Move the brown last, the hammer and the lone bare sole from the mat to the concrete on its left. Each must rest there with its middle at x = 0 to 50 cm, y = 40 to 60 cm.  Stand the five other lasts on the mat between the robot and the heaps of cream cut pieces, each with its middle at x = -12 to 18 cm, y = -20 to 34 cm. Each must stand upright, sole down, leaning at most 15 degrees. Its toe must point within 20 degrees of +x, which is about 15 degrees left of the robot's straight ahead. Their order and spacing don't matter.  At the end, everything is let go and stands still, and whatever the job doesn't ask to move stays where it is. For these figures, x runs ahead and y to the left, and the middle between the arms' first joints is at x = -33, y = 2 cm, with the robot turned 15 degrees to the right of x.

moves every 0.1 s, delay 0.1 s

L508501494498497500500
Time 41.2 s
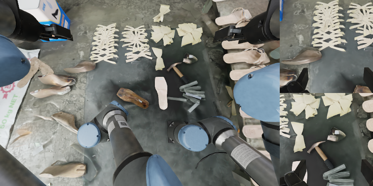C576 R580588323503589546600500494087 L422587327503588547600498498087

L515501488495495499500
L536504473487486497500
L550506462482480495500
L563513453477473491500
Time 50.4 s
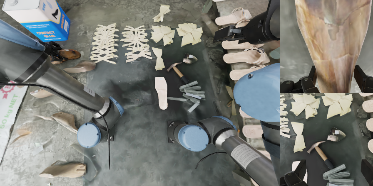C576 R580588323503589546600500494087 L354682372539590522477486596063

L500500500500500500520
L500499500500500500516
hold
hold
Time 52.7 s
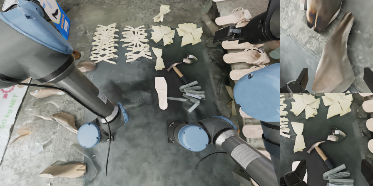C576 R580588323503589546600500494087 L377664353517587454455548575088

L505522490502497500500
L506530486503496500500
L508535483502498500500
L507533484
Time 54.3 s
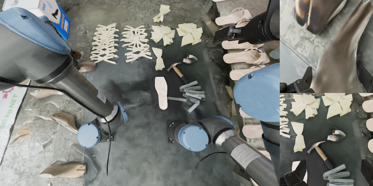C576 R580588323503589546600500494087 L382681344519588457452546574076

hold
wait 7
L501494500
L501488499
L510472494505505501490
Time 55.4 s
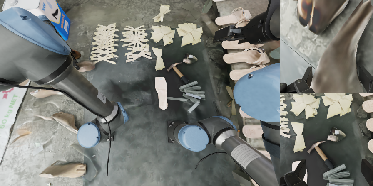C576 R580588323503589546600500494087 L382680344519588457452546574076

L519460490509510501490
L537458481521523501490
L547465476530533500490
L557479470538541496490
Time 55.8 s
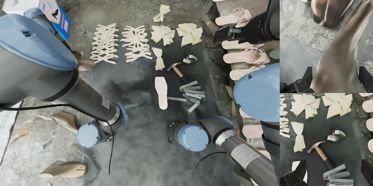C576 R580588323503589546600500494087 L392665338509596475472527592076

L557486471538542492490
L558496470537543485490
L558497470535543481490
L560499469532543475490
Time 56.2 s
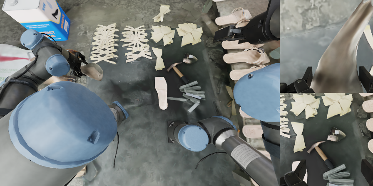C576 R580588323503589546600500494087 L411662328519598511520486597076

L562499468529543472490
L561504468523540471490
L560508467519537471490
L544512476511526479490
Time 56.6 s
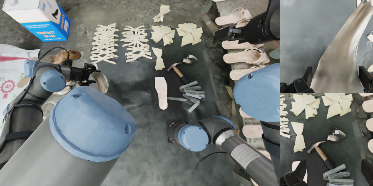C576 R580588323503589546600500494087 L433662316560578520551444565076

L527514485506515487490
L510510495501505495490
L505505497500502497490
hold
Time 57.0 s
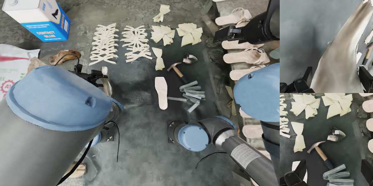C576 R580588323503589546600500494087 L442666311574566513552431550076

hold
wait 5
L501505500
L501510500
L501521500
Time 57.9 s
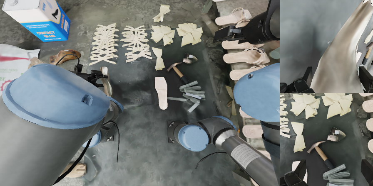C576 R580588323503589546600500494087 L442667311575565513552431550076

L502528500501500500490
L502528500
L502523499
L501514499
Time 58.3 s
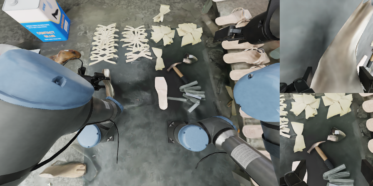C576 R580588323503589546600500494087 L442676311575565513552430550076

L501509499
L501503500
L501502500
hold
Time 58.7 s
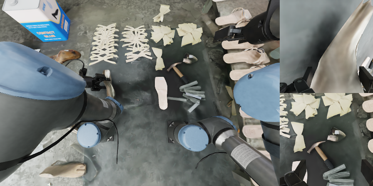C576 R580588323503589546600500494087 L442679311575565513552430550076

hold
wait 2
L500500499500500500514
L498499499
L494499498500500500506
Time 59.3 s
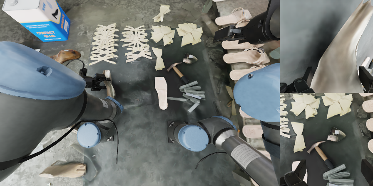C576 R580588323503589546600500494087 L442679311575565513552430550077

L491498498
L487497498
L487495498
L482488497500500501505
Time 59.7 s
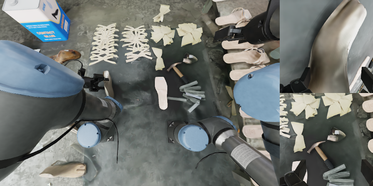C576 R580588323503589546600500494087 L439678310575565513552430550082

L479481496500500501505
L467468493498501503506
L459461490496501505500
L444462484490502512500
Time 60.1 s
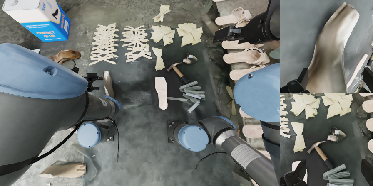C576 R580588323503589546600500494087 L431670308574566512553432551087

L436469479485502517500
L430481471479503523500
L429489466478504525500
L435497455477505528500
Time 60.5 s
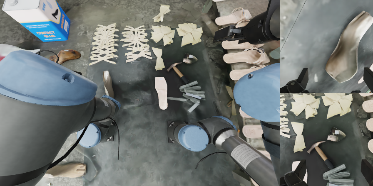C576 R580588323503589546600500494087 L408660300557582495567457560087

L441498447477505529500
L454499436477504529500
L462499431477504529500
L477499427480503526500
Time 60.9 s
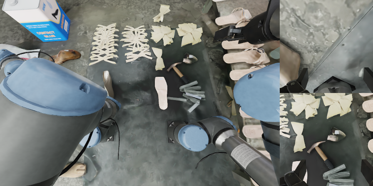C576 R580588323503589546600500494087 L387659280524591466579502561087

L485499427482503524500
L495499443488502517500
L498499460491502512500
L500499482496501505500
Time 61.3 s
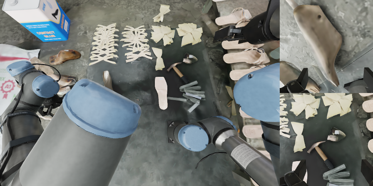C576 R580588323503589546600500494087 L382659255496585447575537554087

L500499492
hold
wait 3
L498505497
L497510495501499500500
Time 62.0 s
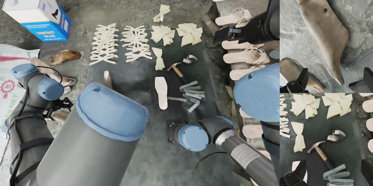C576 R580588323503589546600500494087 L382659253495584446575539553087

L496526485
L496536479501498500500
L497543474
L498540475
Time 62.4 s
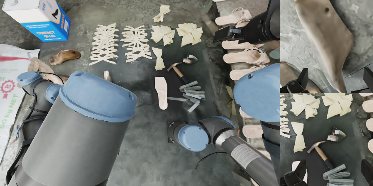C576 R580588323503589546600500494087 L380671247495585447574539555087

L500532479
L500524484
L500514491
L501509494
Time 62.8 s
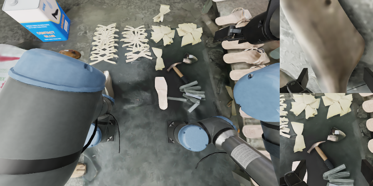C576 R580588323503589546600500494087 L380679241495585447574539555087

L501503498500500500487
L501502499500500500487
L501500500500500500460
L501500500500500500460
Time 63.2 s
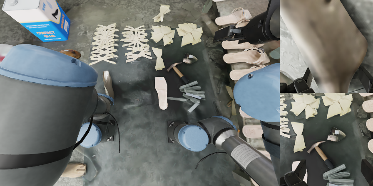C576 R580588323503589546600500494087 L380681240495585447574539555075

L501498499500500499460
L500497500500500500460
L500498500500500500460
L499499500500500500460
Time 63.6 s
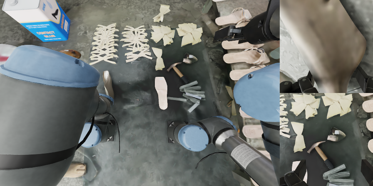C576 R580588323503589546600500494087 L380680240496585447574539555066

hold
hold
hold
hold
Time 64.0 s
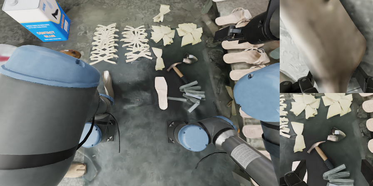C576 R580588323503589546600500494087 L380680240496585447574538555066

L500494501
L500489501
L498474506
L497464510501502500460
L494454525504512498460
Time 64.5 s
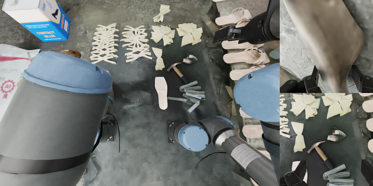C576 R580588323503589546600500494087 L379672242496585447574538555048

L492454535507522495460
L500500500500500500460
L500500500500500500478
L504506495499497500492
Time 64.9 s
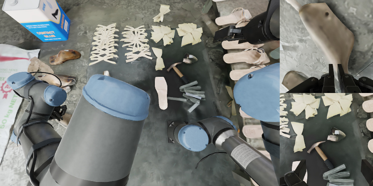C576 R580588323503589546600500494087 L378665247492587451580535548005

L497486513502508498500
hold
hold
hold
